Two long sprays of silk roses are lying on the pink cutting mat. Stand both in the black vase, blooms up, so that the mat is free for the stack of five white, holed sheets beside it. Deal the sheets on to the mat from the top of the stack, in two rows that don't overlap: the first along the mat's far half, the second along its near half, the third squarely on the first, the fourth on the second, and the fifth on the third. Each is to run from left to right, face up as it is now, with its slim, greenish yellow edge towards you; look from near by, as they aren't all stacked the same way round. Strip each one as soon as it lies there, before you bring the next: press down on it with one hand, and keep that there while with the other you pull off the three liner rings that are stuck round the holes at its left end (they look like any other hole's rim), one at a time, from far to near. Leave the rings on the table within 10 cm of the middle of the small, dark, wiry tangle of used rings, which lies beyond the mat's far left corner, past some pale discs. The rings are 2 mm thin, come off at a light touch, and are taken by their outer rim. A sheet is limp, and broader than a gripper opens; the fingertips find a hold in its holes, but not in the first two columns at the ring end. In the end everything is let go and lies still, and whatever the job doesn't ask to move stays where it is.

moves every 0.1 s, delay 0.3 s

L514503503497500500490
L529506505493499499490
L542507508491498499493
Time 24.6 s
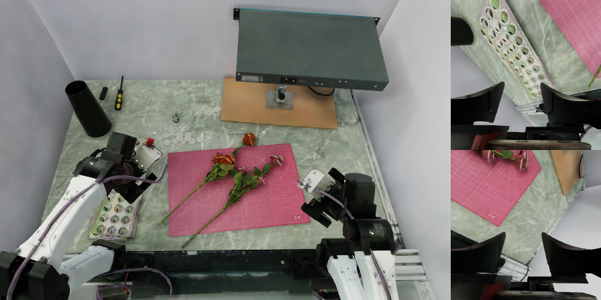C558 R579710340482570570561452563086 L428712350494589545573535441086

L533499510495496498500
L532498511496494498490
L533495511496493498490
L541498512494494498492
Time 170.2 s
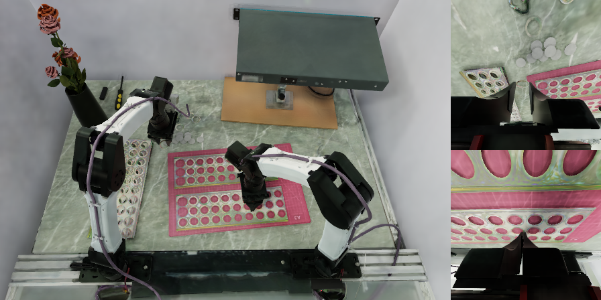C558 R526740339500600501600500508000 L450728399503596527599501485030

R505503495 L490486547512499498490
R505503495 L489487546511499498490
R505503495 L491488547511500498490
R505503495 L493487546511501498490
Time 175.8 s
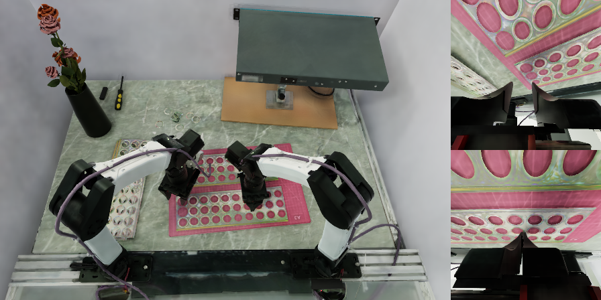C558 R526740339500600501600500508000 L467730343501600503593500464044

R505504495 L498507471498495502500
R505503495 L497509476498495503500
R505503495 L494513478498496503500
R505503495 L494514482498497503500
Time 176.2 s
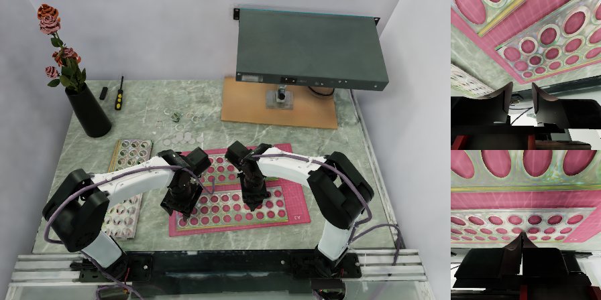C558 R526740339500600501600500508000 L469731332501600501593500463044

R505503495 L493513489498497503500
R505503495 L494513492498498503500
R505503495 L494513493498498503500
R505503495 L493514493497498504500
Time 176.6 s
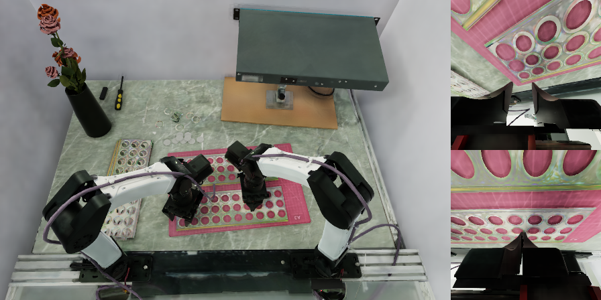C558 R526740339500600501600500508000 L470735329501600501594499466044

R505503495 L491513491496498505500
R505503495 L492512491496499505500
R505503495 L493511492496499505500
R505503495 L492510492496499505500
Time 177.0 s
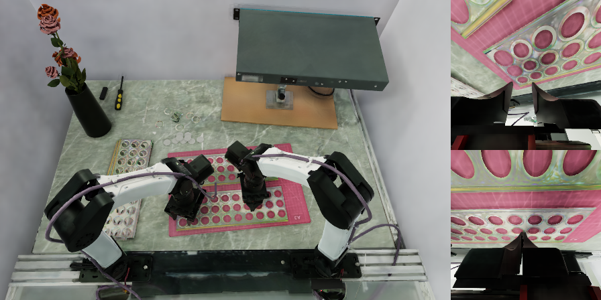C558 R526740339500600501600500508000 L472736331503600502594498466044

R505503495 L492508492497499505500
R505503495 L492506492497499504500
R505503495 L492505492497499504500
R505503495 L492505492497499504500
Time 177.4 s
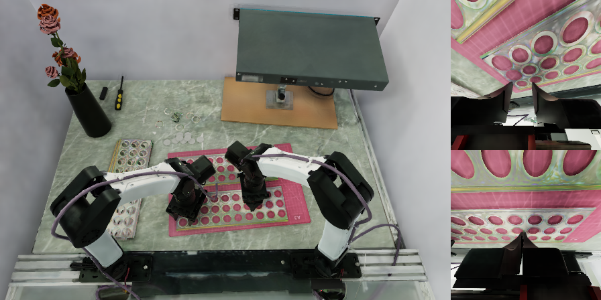C558 R526740339500600501600500508000 L472739331502600501594499466044

R505503495 L492505492497499504500
R505503495 L492505492497499504500
R505503495 L493505492497499504500
R505503495 L492505492497499504500
R505503495 L493505492497499504500
R505503495 L492505493497499504500
R505503495 L492505493497499504476
R505503495 L492505493497499504476
R505503495 L494505492497499503481
R505503495 L494505493498499503490
